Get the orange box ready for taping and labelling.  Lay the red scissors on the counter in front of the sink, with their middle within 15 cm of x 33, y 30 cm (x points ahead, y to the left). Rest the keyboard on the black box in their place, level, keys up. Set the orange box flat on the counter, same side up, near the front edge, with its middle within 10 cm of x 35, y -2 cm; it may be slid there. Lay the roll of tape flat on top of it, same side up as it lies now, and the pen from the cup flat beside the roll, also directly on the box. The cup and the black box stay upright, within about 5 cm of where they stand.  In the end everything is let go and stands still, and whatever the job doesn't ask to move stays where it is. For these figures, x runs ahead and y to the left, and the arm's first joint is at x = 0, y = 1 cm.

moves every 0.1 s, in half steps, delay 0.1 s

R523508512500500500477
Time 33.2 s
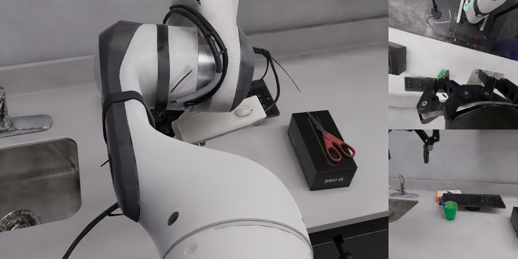C547 R491654378487599506412491454082e502596254

R547516526501502498477
R571524537503502499479
R584528546504502497489
R590528547
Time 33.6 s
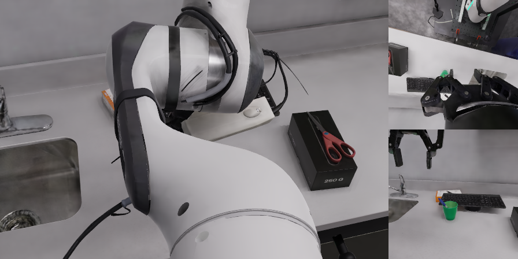C547 R496656380487599507411491455060e503595256

R592526548504502496500
R593524551504502496500
R593524551505502494500
R593524551503502495500
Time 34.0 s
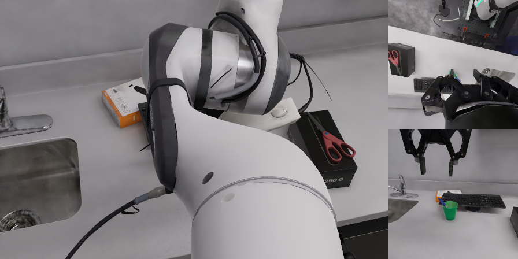C547 R507661387488599509410493457059e503592261

R593524551503502495500
R593524551
R593524551
R593524551
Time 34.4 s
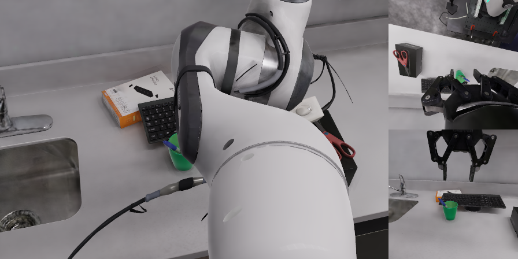C547 R519665393488599511409494458059e503589269

R592526553500500496500
R590526554
R586526556502500496500
R583524557
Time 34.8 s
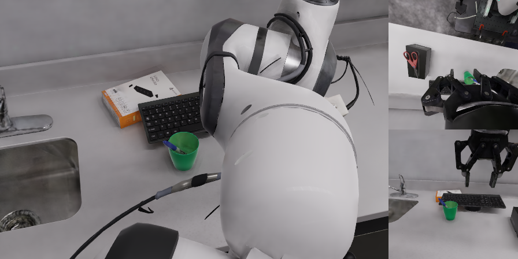C547 R532669399490599511409496459059e503586278

R581524558
R582524559
R582524559503500499500
R584524560
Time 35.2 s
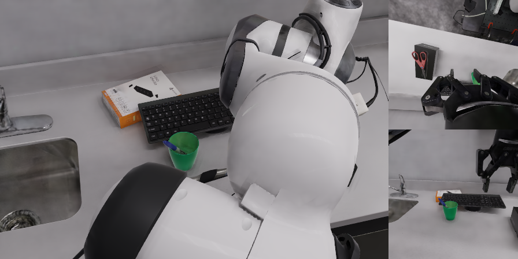C547 R543673405491599512408496460059e503584289

R584526560
R586526561
R589526560500500496500
R590526561
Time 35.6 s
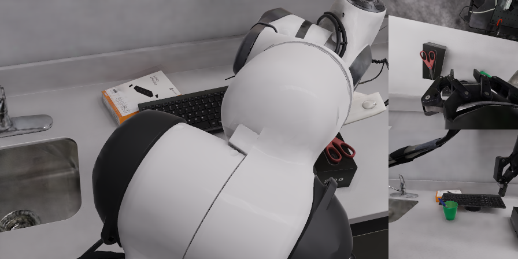C547 R554678412489599513408495461059e502583303

R592526562501500494500
R592528562501500494500
R594530558499500493500
R573522541498500495500
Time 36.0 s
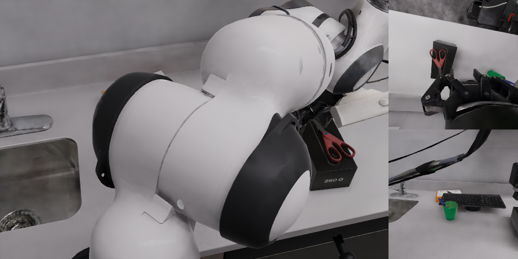C547 R565681419490598515407496462059e498585320

R567520536
R557516533497498496500
R552512530500498500500
R538508523
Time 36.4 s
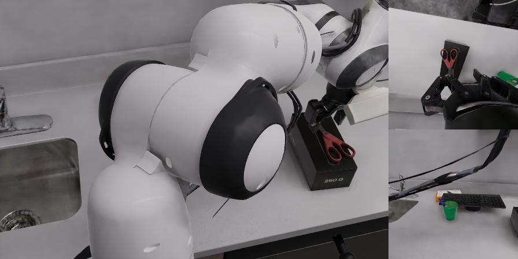C547 R575685425494599515407499464059e496589334

R532508521499500502500
R526506520
R523506521
R521506517501498503500
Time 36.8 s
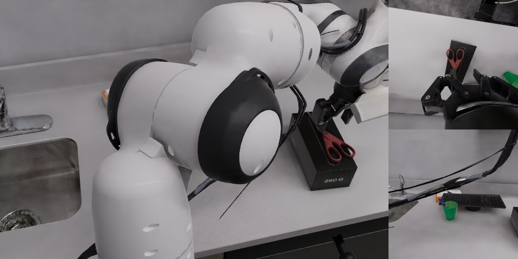C547 R580687427495599515406500465059e496593340

R519506516
R517506515503500504500
R517504515
R515504514
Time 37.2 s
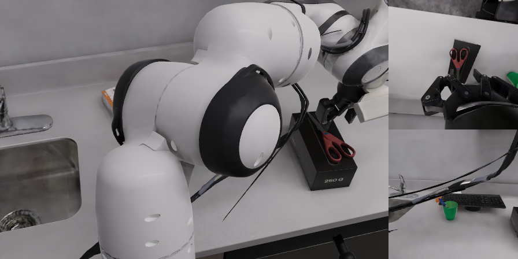C547 R583688429495599515406501466059e497595343

R513502511
R507500508
R501498507
R499496506
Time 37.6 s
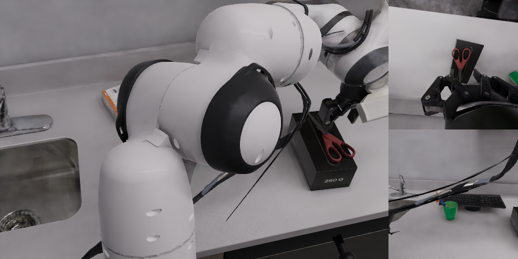C547 R584689430496599515406501467059e498596345

R497496505
R501496503
hold
hold
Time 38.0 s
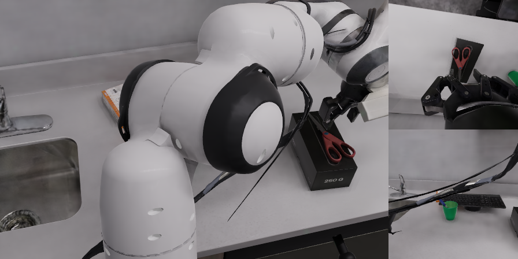C547 R584689430494599516406500466059e498596345

hold
hold
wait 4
R500522504
R501546507501498498500
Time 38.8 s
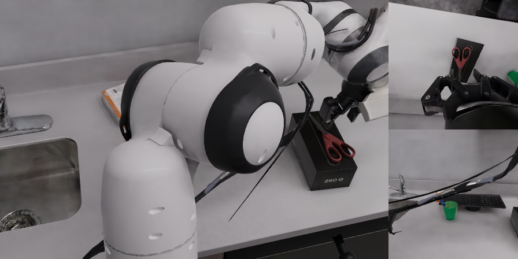C547 R584689430493599516406499465059e499597345

R500564509
R504572511501496498500
R504568509
R505560507
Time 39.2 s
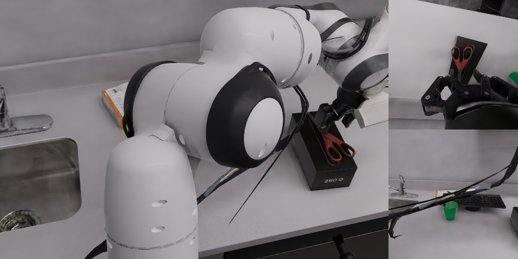C547 R583696432491598515407497464059e499599348

R506546505
R506536505503500495500
R505526503503500495500
R504520502504502496500
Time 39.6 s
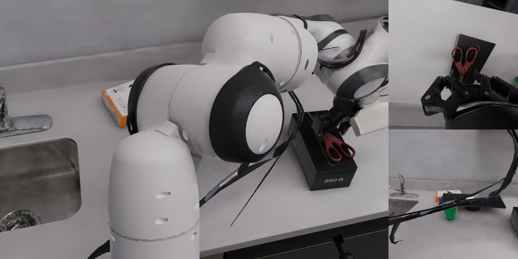C547 R583703433491599514407497463059e500602352

R504512500504502496500
R505508498
R504506497504500496460
R504506497504500496460
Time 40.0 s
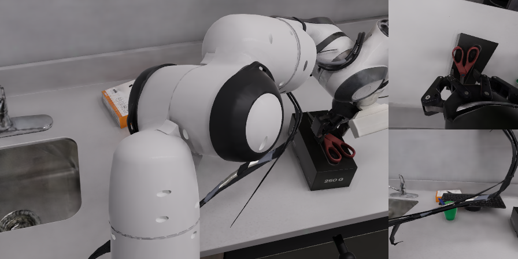C547 R583705433492599514407498463058e500602352

R504506497504500497460
R500504496504500497460
R499500497503500499462
R497500496503500499463
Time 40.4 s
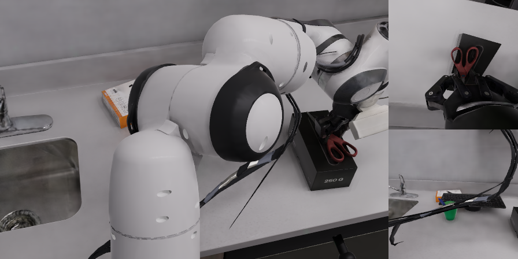C547 R584705433493599515407499463037e500602352

R496500496500500500463
R496500496500500500463
R496500496
R496500496
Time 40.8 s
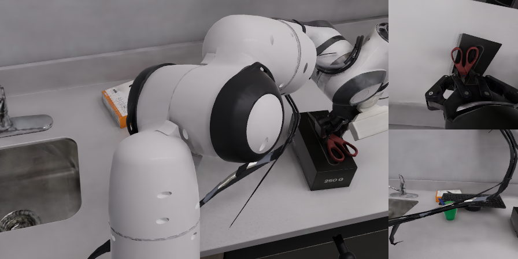C547 R584705433494598517407500463037e500602352

R496500496
R497500496
R496466498
R496430498
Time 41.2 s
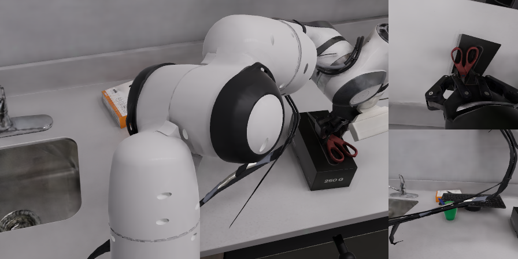C547 R584705433494598517407500463037e500601351

R496430498
R496440500
R498458499
R501476498495504502490
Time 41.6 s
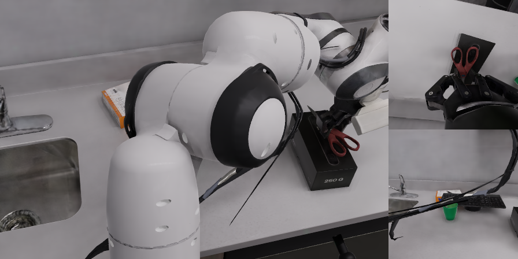C547 R584699433494598518408501462037e500599348

R502484496495504502490
R504486497493504501490
R504486500496504500490
R504486504
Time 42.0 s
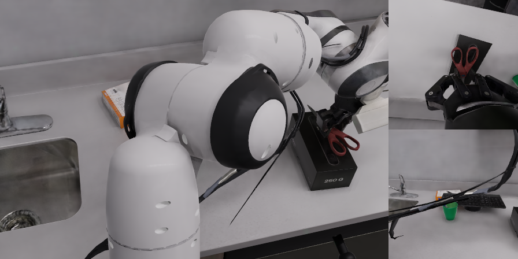C547 R583698432493598517407500463037e500598348

R504492504
R503498504
R504504502
R504506502
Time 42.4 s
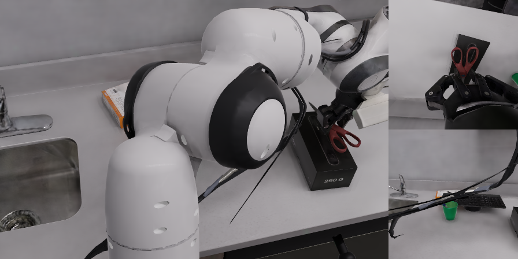C547 R583696433493598517407500464037e500598348

R504506500
R504506502
R504504502
R504502502
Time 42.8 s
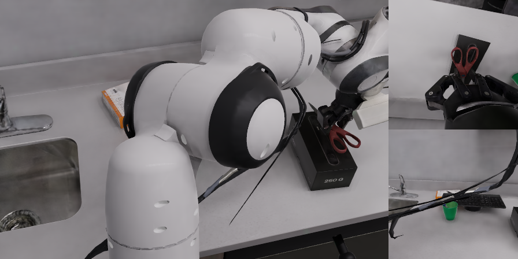C547 R583696433493598516407499464037e500599348

hold
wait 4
R471502490500492500490
R444504479500486500490
R418506468500478500490
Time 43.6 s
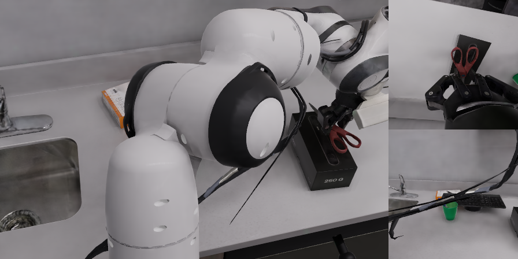C547 R583697433494599515407500463037e499598348

R398504458502474501490
R390500452504472502490
R387498448505470503490
R386498446507468504490
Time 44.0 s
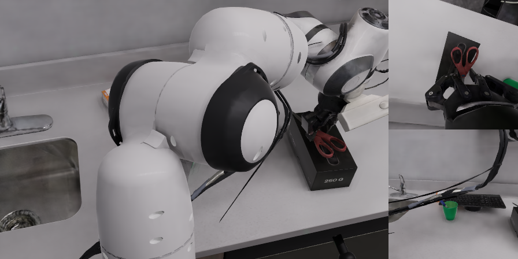C547 R572698429493599510412498453037e496595343

R386498446509466504490
R386500446509464504490
R385500447509464504490
R385498449509462504490
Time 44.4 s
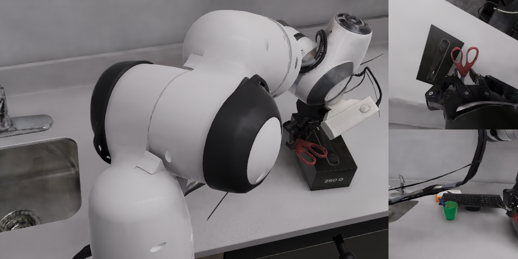C547 R559699423490599508419497441037e494589333

R381498452509460504490
R383496453511456505490
R383496453511454505490
R385496454511452505490
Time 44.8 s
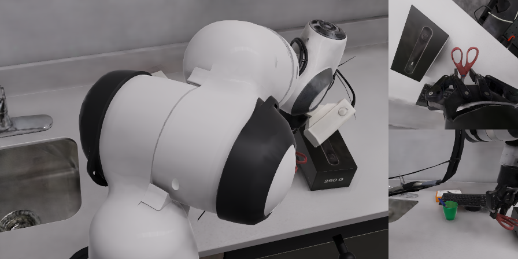C547 R545700417488599504431495428037e495585322

R385496452511452505490
R386496455511452505490
R387496453511452505490
R387498453511452505490
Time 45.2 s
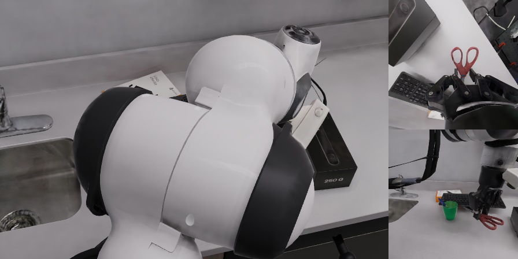C547 R531700411486599501449493414037e497583312

R387498453510454507490
R390500452510458507490
R390500452510460507490
R393502451509464504490
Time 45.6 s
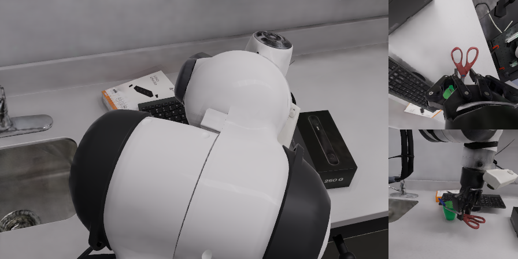C547 R516701405484599498467492406037e498582304

R392502453509466504490
R392504453511470505490
R392504453511472505490
R394506454511476505490
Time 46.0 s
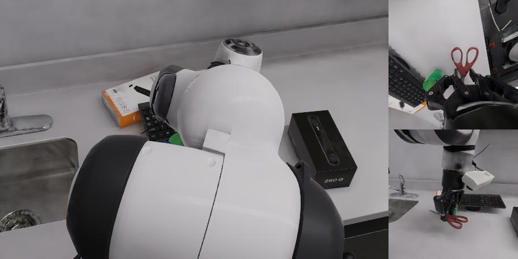C547 R502702399483598495482492402037e500582298

R395506455512478504490
R395508455512482504490
R395508455510484503490
R395510455510484503490
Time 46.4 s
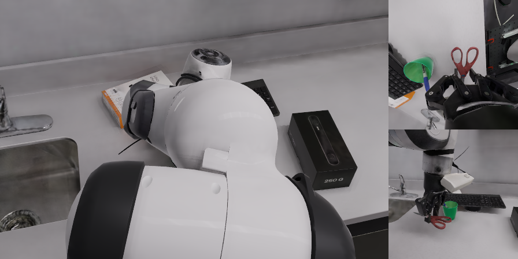C547 R488704394483598493492492401037e501583293

R397510455510486503490
R399510456510488503490
R399512456509488504490
R397512455509488504490
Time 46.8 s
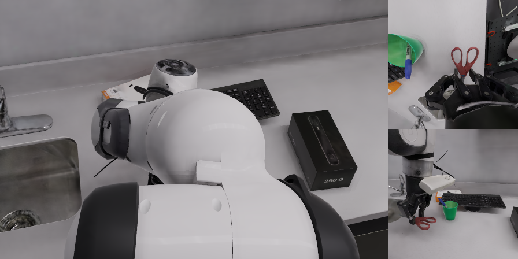C547 R475706389484598493500493400037e501583291

R395512455508490506490
R394512456508492506490
R394512456508492506490
R397514455507492508490
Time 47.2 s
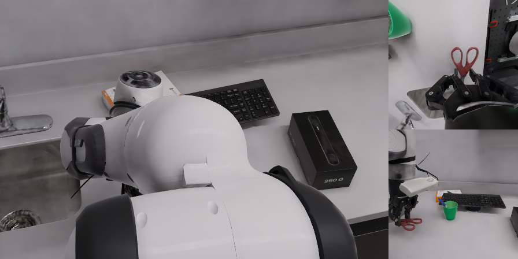C547 R461709383485599493506493400037e501583291

R397516455507492508490
R400518454507492508490
R402522455506492505490
R402526458506494505490
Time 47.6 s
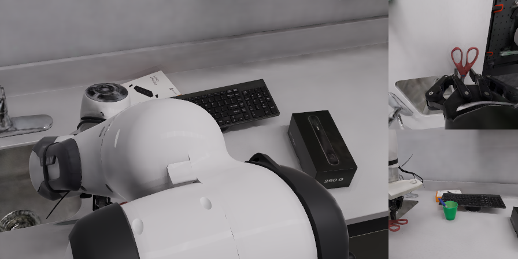C547 R447711378484598493512495401037e500583292

R404528459505494503490
R408532461505492503490
R411534463505492503490
R436526472505496503490
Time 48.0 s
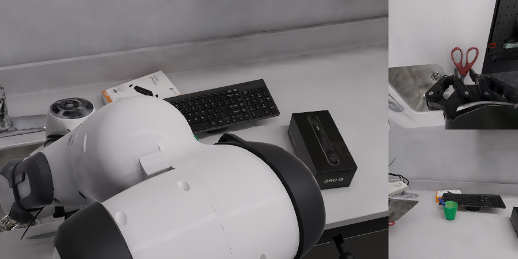C547 R433714372484598494516497401037e497582296

R445526477504496502490
R449524481503496504490
R453518486503496504490
R454518488504496504490
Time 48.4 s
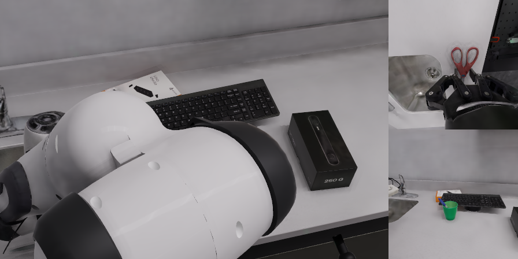C547 R425718368484599494519497402037e493581300

R460518491505496503490
R464518491505496503490
R470514492
R474514494503496504490
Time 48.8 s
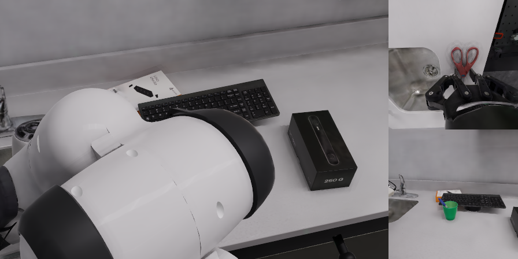C547 R421720367484599494522498403037e489581302

R476514495
R478516496503496504490
R481514497503496504490
R486512497504494504490
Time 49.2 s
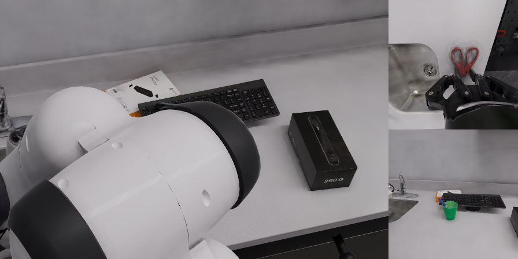C547 R418722366485599494523498403037e487581304

R489512499504496504490
R491508500504496504490
R494506499503496504490
R494502499503496504490
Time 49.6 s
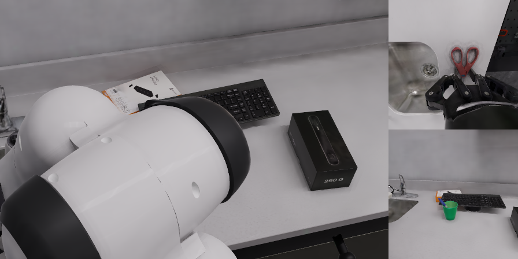C547 R418724366485599494523498403037e485581306

R494502499
R494502499
R494502499
R495502497
R496502498
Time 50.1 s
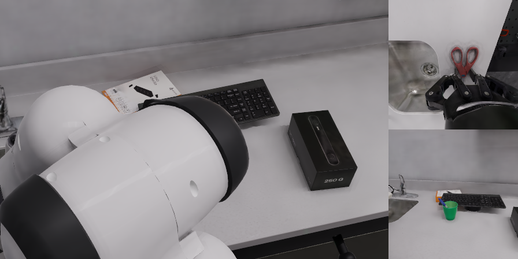C547 R417724366484599495525499403037e485581306

hold
R502502496
R502500496
R503500495
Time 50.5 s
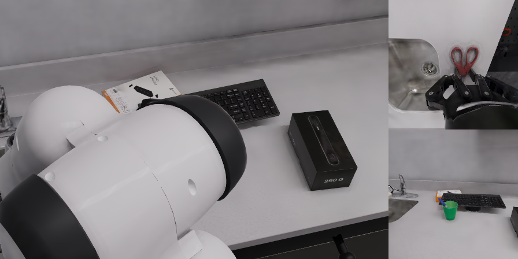C547 R416724367483599495525500403037e485581306

R503500495
R503500495500500500521
R504500496500500500521
R504500496500500500521
R501498498500500500514
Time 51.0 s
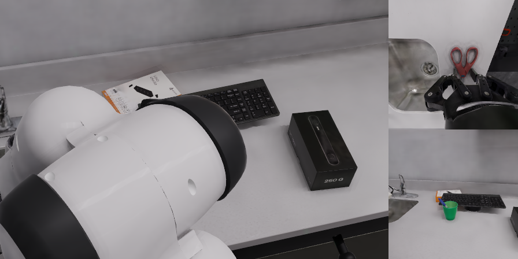C547 R417724366484599495525499403047e485581306

R499496502502500501506
R498494504
R499494502
R499496502
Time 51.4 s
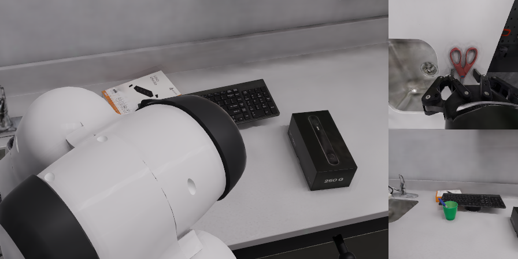C547 R417724366484599496525500403058e485581306

R500496500
R500496500
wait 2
R504464500
R509430500
